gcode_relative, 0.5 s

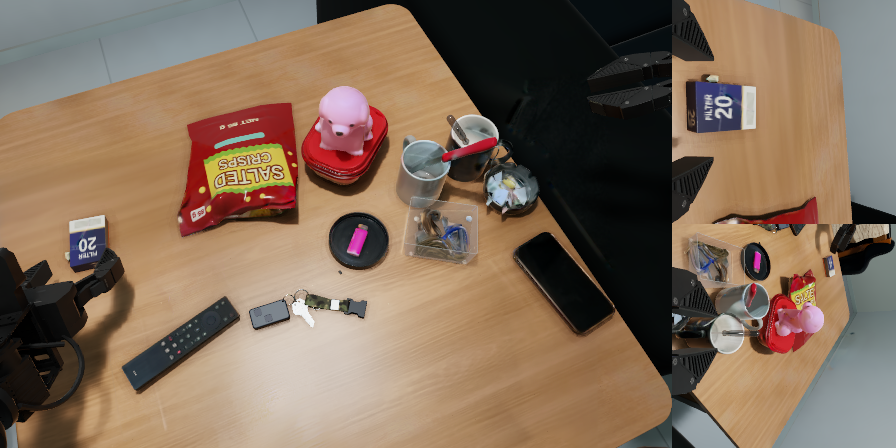R 500 -416 231, 41 71 -57, 87 -50 1, 30. L 546 355 55, 76 -6 -64, -7 -100 0, 87. Camera 163 61 777, 41 -12 -90, -29 -96 0

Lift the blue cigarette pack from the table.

T1 G91 G1 X0.0 Y0.0 Z0.0 A0.0 B0.0 C0.0 S30.3
T2 G91 G1 X17.4 Y0.4 Z-10.9 A0.0 B-0.2 C-0.1 S88.1
